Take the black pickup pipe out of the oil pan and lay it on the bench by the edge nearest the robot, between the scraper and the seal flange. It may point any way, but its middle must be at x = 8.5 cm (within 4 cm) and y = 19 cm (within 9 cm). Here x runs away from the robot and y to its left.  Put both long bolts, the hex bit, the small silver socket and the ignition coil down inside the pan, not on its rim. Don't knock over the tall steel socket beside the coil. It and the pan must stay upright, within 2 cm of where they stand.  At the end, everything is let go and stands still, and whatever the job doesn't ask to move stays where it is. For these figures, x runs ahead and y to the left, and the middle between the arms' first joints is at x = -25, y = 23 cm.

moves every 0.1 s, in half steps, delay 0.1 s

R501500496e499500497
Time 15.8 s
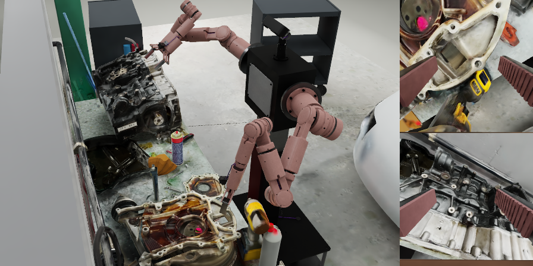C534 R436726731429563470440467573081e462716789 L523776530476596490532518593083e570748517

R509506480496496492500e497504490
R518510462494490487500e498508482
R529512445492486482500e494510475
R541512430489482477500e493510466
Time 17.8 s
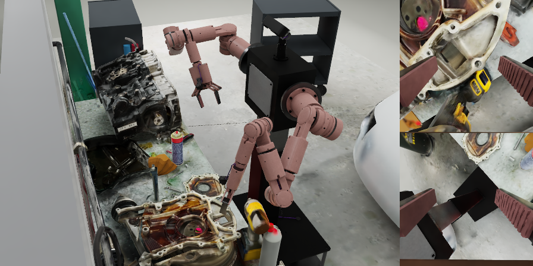C534 R515745654532590470418542538081e470703731 L523776530476596490532518593082e570748517

R526574463526514511500e550454439
R503574467522518516500e551454448
R480570467520520522500e552456451
R461560467514522526500e555458454
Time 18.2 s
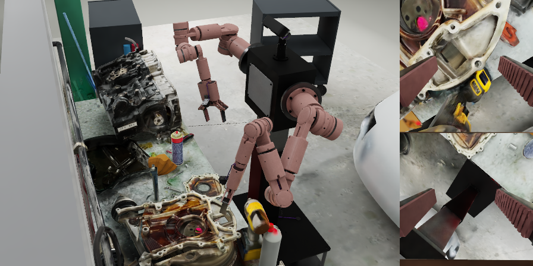C534 R518760646521597484420526554081e480693719 L523776530476596490532518593082e570748517

R447546466508522531500e552460462
R434532465504520531500e553464466
R430518464500518530500e549468471
R428506465498516529500e547472477
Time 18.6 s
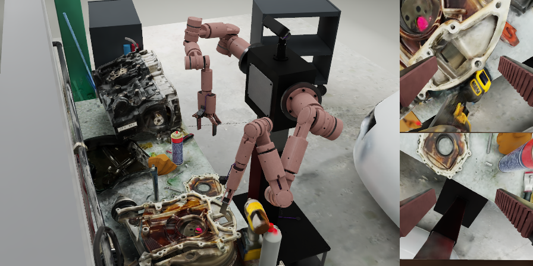C534 R508769640500599487425509566081e490686712 L523776530476596490532518593082e570748517

R431494466496514528500e544476480
R441488470494512523500e535480485
R454486475493510519500e528484489
R468486482495508513500e522490491
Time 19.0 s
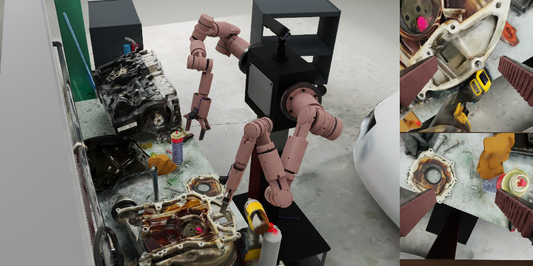C534 R492768632478596485433496574081e498680708 L523776530476596490532518593082e570748517

R483492489497504508500e515494495
R495498496e508498496
hold
hold
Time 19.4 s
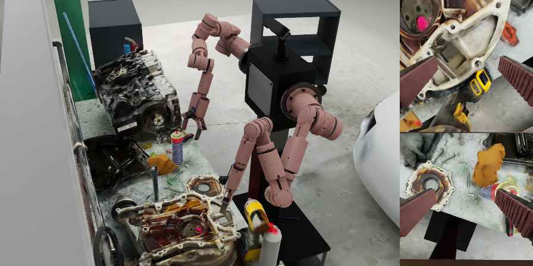C534 R488766631473595484435494576081e501679707 L523776530476596490532518593082e570748517

hold
hold
hold
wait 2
R500502500496496499460
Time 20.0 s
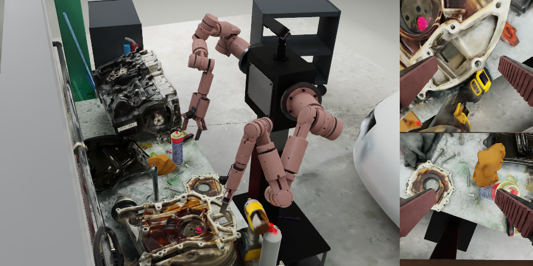C534 R488766631473595484435494576081e500678707 L523776530476596490532518593082e570748517

R500502500491494497460
R498506493487488495464
R497512486485482495483
R486538469491474497500
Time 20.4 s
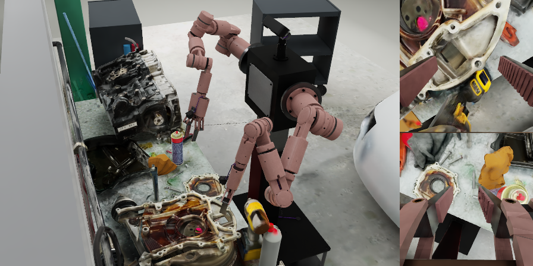C534 R489767628477594474430502571036e495678711 L523776530476596490532518593082e570748517

R476562455496468501500
R480578455502476501500
R481584459508484503500
R492584476511504504500
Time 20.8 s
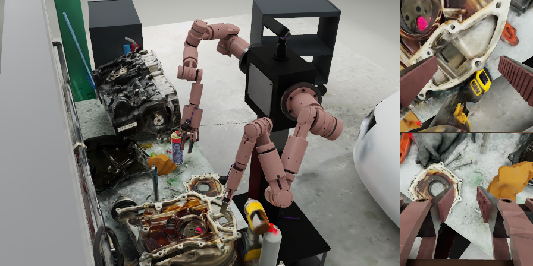C534 R484780620482593469417502556034e493689709 L523776530476596490532518593082e570748517

R501580496514520503500
R494568517509528503500
R486564533508534503500
R470546536504524501500
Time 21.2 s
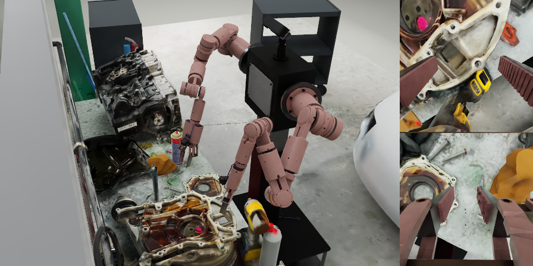C534 R482796620476595479427496568034e502701701 L523776530476596490532518593082e570748517

R462530533499516502500
R475516521501508503500
R492504505
hold
